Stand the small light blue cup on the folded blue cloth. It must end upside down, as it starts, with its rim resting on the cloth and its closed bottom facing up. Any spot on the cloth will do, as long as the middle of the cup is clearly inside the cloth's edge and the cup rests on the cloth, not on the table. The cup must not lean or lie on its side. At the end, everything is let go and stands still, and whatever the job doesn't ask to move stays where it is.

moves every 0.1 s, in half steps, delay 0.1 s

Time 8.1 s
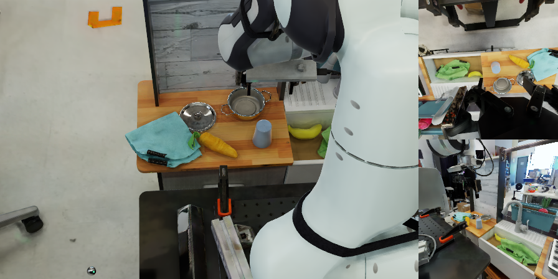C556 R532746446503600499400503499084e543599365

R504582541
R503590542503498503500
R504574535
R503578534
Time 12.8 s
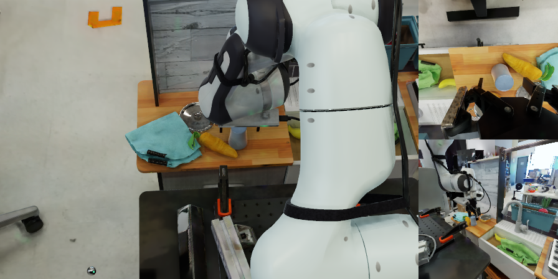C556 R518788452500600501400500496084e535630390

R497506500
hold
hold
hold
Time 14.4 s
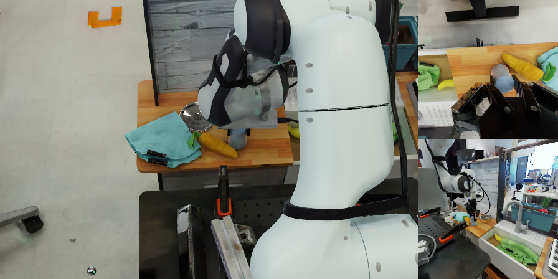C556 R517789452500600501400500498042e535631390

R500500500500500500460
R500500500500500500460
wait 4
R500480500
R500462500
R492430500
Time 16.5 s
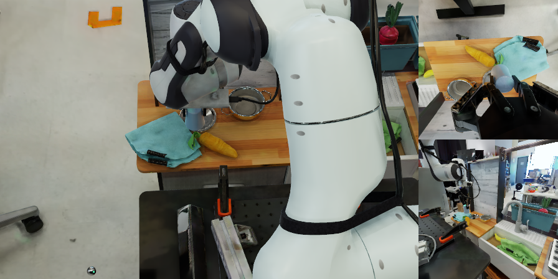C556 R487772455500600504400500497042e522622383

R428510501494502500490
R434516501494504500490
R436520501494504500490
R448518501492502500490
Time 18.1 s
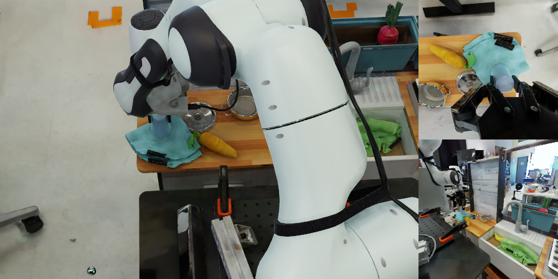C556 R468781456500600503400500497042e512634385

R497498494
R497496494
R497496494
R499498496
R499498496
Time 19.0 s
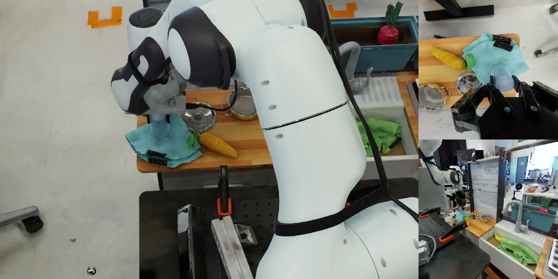C556 R468781456500600501400500498042e512634385

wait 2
R503508500
R503516500
R500522500
R499526501
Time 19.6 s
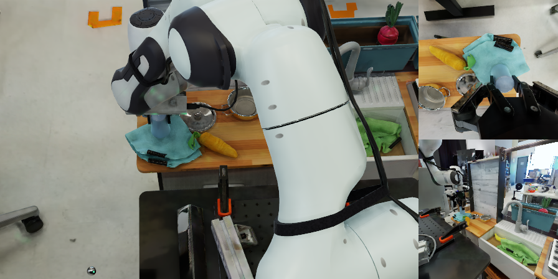C556 R468782455500600500400500498042e512635386

R497526503
R497520506
R496520507
R496520507
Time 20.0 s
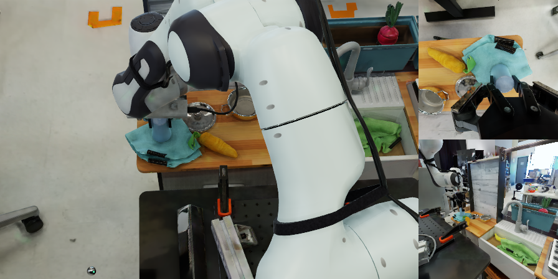C556 R469785455501600499400501498042e512637386

R496516507
R496512507
R496508510
R496504510
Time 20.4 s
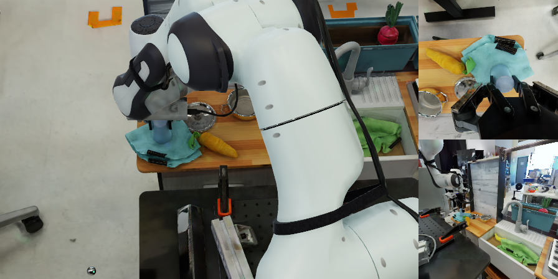C556 R469787455501600499400501498042e512638387

R497504508
R497502506
hold
hold
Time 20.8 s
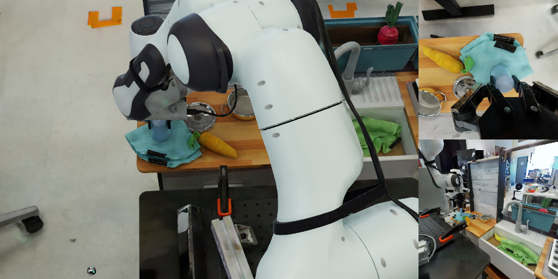C556 R468787456500600500400500498042e512639387

hold
hold
R503500500501500499518
R503500500501500499518
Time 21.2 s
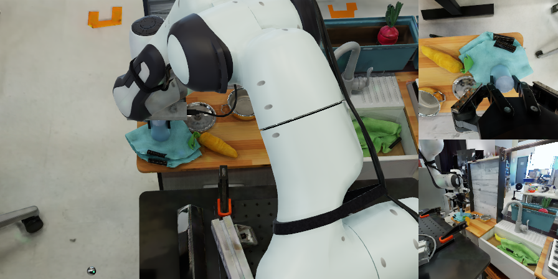C556 R468787456499600501400499498042e512639387

R503500500501500499518
R503500500499500499513
R504500499499500499505
hold
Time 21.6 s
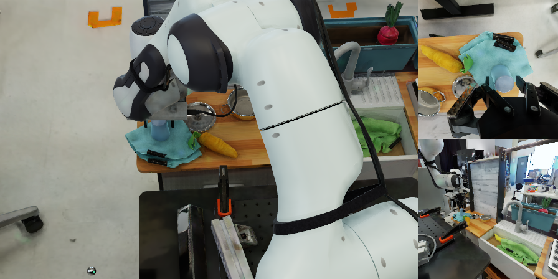C556 R468787456499600501400499498060e512639387

hold
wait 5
R500482497499500499525
R500466497500500500525
R499430496500500500523
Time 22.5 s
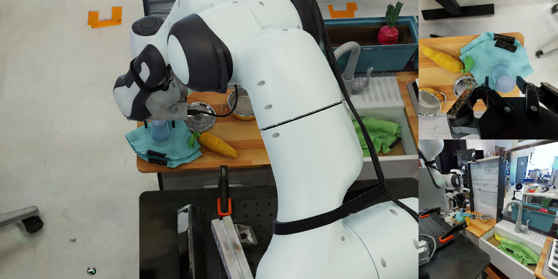C556 R468787456500600501400500498070e512638387

R499398490500500500514
R502374473499500499506
R505362453
R507392451
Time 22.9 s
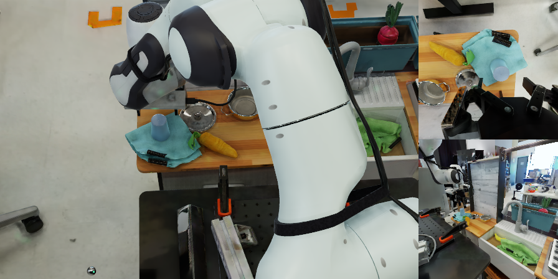C556 R467775458500600502400500497085e513631384

R510428453
R510462459
R509484466
R506492472
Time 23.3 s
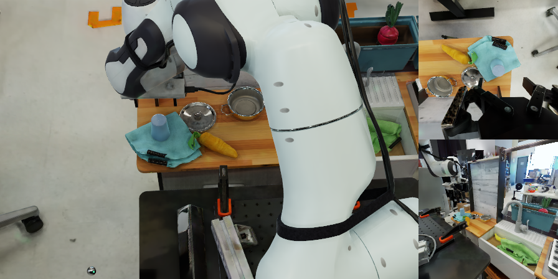C556 R468767454501600501400501497085e514623381

R502492482
R497488491
R496488499
R497492503
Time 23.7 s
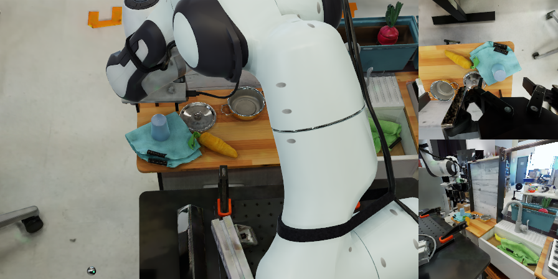C556 R468766452501600500400501497085e515622380

R499498504
R499504504
R499506504
R497506503
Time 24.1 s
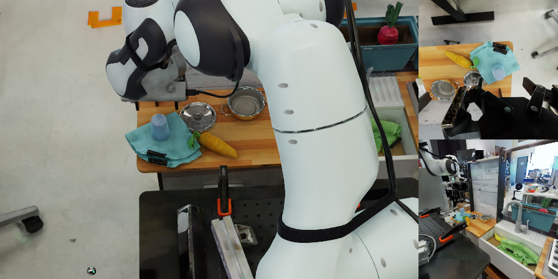C556 R469765452500600500400500498085e515621379

R497506503
R497506503
R497506503
R497506503
R497506503
R497506503
R499504504
R499502504
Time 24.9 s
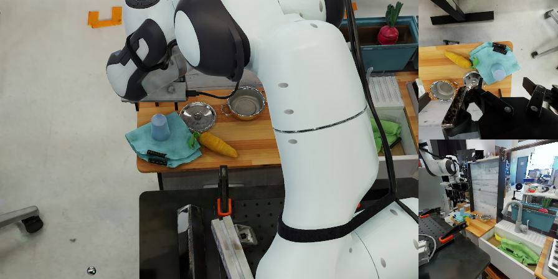C556 R468766451500600500400500498085e515621379

R499500504
R497500506
R497500506
R499500504
hold
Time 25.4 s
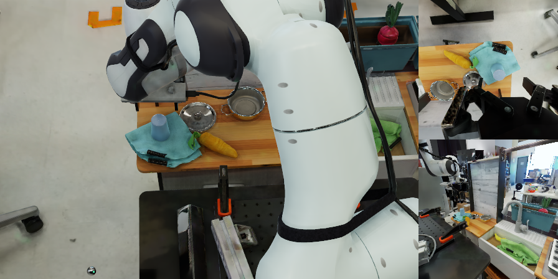C556 R468766452500600501400500498085e515621380

hold
hold
hold
hold
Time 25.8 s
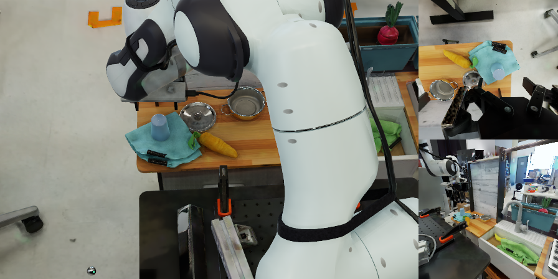C556 R468766452500600501400500498085e515621380

hold
hold
hold
hold
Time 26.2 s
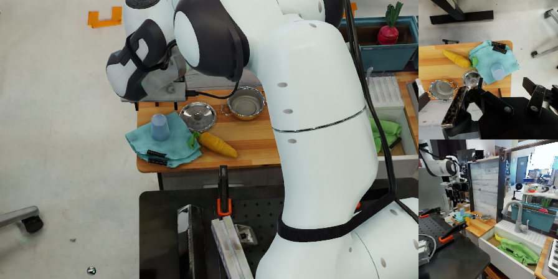C556 R468766452500600501400500498085e515622380

done
